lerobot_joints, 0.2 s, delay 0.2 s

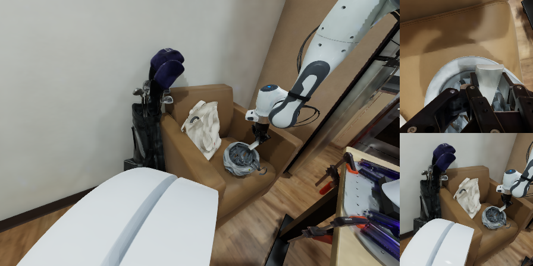R joints 7 50 -16 -122 -15 165 -55, 489 -131 -6, -10 -26 -96, -91 41 -2, 31. Camera 333 600 472, 53 -61 -59, -70 -71 10
{"j1.pos": 7.1, "j2.pos": 50.1, "j3.pos": -16.3, "j4.pos": -121.6, "j5.pos": -14.6, "j6.pos": 165.3, "j7.pos": -55.3, "grip.pos": 36}

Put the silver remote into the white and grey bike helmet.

{"j1.pos": 6.0, "j2.pos": 52.2, "j3.pos": -15.5, "j4.pos": -118.7, "j5.pos": -14.7, "j6.pos": 165.5, "j7.pos": -56.6, "grip.pos": 1}
